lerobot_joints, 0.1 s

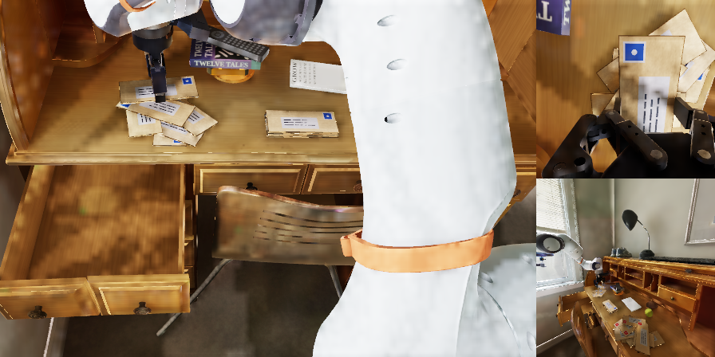R joints 4 49 10 -82 -10 130 -71, 712 139 70, 1 -2 -100, -100 6 -1, 69. Camera -70 233 713, 58 -29 -76, -32 -94 11
{"j1.pos": 3.8, "j2.pos": 48.6, "j3.pos": 9.9, "j4.pos": -82.4, "j5.pos": -10.5, "j6.pos": 129.8, "j7.pos": -70.6, "grip.pos": 79}

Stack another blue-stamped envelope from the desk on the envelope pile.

{"j1.pos": 1.9, "j2.pos": 46.7, "j3.pos": 10.8, "j4.pos": -83.7, "j5.pos": -9.4, "j6.pos": 128.5, "j7.pos": -72.4, "grip.pos": 46}
